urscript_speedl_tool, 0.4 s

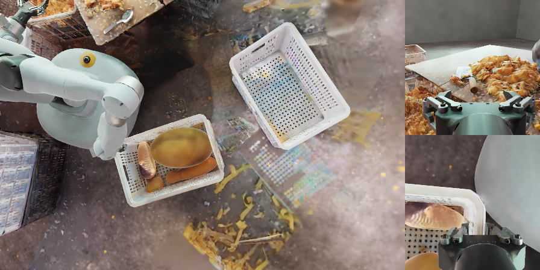R -593 1179 3, -21 98 8, -35 -15 92, 31. L -951 999 727, 39 28 88, 92 0 -40, 102. Camera 1438, -14 99 3, 99 14 0

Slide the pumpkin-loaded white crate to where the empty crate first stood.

speedl(in_tool([0.003, -0.004, 0.001, -0.03, -0.01, -0.04]), a=5) # right
rq_move(179) # right
speedl(in_tool([0.000, 0.000, 0.000, 0.00, 0.00, 0.00]), a=5) # left
rq_move(0) # left
